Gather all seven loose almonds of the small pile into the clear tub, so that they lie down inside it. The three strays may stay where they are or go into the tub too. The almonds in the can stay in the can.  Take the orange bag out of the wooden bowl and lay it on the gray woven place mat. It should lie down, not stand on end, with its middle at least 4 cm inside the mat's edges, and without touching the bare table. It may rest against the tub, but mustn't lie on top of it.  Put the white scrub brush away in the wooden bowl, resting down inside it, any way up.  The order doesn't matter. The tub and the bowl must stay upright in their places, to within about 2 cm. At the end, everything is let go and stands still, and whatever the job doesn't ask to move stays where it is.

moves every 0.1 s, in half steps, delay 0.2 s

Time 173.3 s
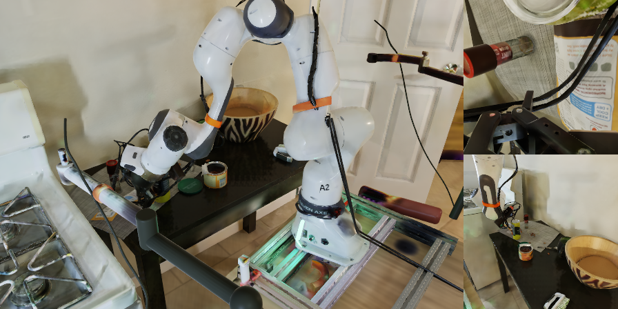C532 R421701508448578534553561441088e526566520

R500534487502502506500
R495524491502502506500
R491518492502502508500
R490512495502500508500
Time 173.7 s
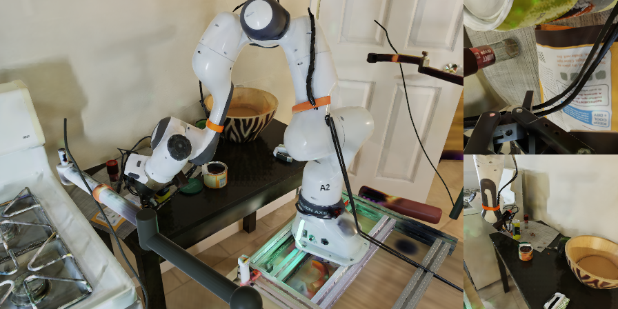C532 R423705507448578534553561441088e524568521

R490512495504500507500
R490510495504500505500
R490510495502502506500
R492510494
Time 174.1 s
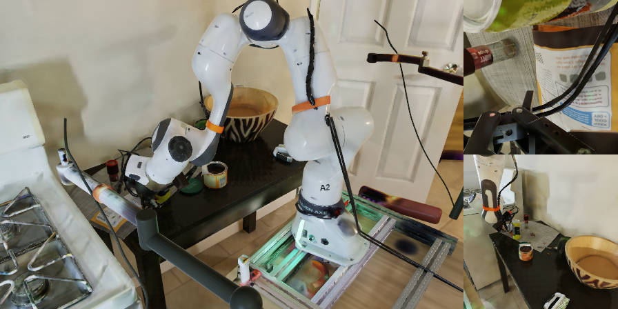C532 R423705507447578534553562441088e524569522

R493508496
R493504498
R494500502
R494498502
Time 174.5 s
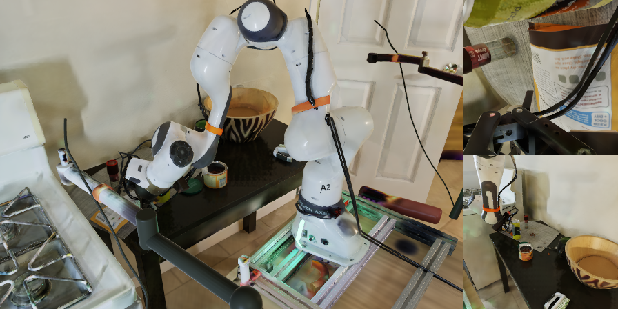C532 R423707506446577535551563441088e522569522

R494498502
R496498501
hold
hold
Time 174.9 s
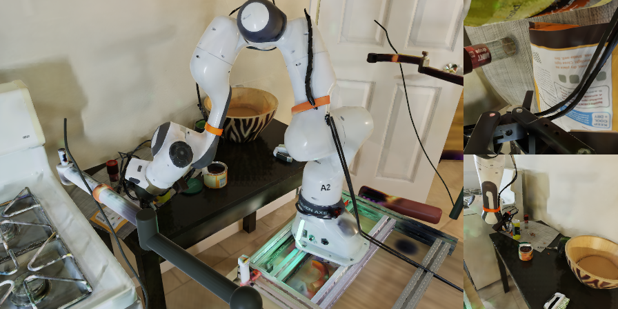C532 R422706506446576535551563441088e522570522

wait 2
R514494490496500495500
R526488482493500490500
R533476478492500486500
R540462480492500486500
R538422495493500485500
